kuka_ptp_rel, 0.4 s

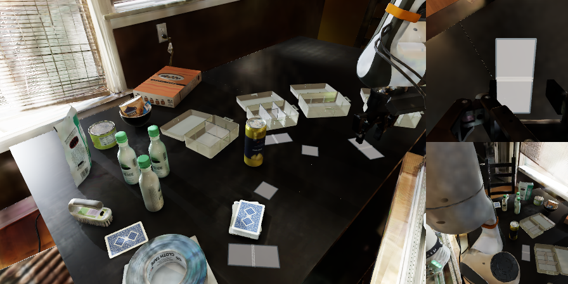R joints -55 24 0 -154 4 177 -18, 218 -319 40, 0 1 -100, 63 78 0, 60. Camera 195 495 546, 49 -63 -60, -80 -60 -3

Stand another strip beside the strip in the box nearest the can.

PTP_REL {A1 -0.27, A2 2.80, A3 0.22, A4 1.06, A5 -0.04, A6 1.74, A7 -0.05}
GRIP(60.2)
